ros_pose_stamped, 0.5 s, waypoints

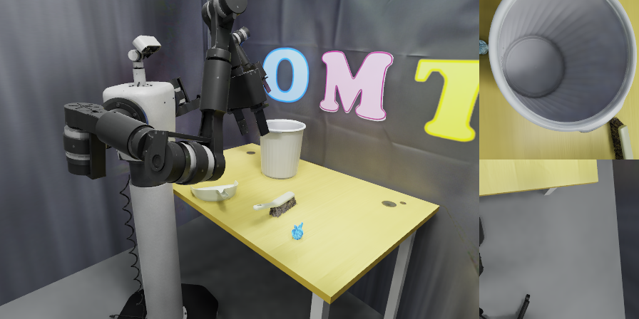R 462 -405 434, 33 0 -94, 60 -77 21, 80. L 460 396 422, 54 3 -84, 62 -69 37, 80. Camera 504 -1153 627, -10 93 -34, 99 10 0
right_pose: {position: {x: 0.4617, y: -0.4049, z: 0.4344}, orientation: {x: 0.927, y: 0.336, z: 0.158, w: 0.057}}
right_gripper: {position: 0.0800}
left_pose: {position: {x: 0.4604, y: 0.3956, z: 0.4218}, orientation: {x: 0.880, y: 0.382, z: 0.263, w: 0.096}}
left_gripper: {position: 0.0800}

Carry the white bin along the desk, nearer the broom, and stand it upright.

right_pose: {position: {x: 0.4610, y: -0.4027, z: 0.4354}, orientation: {x: 0.927, y: 0.335, z: 0.158, w: 0.057}}
left_pose: {position: {x: 0.4421, y: 0.3928, z: 0.3844}, orientation: {x: 0.750, y: 0.632, z: 0.167, w: 0.097}}
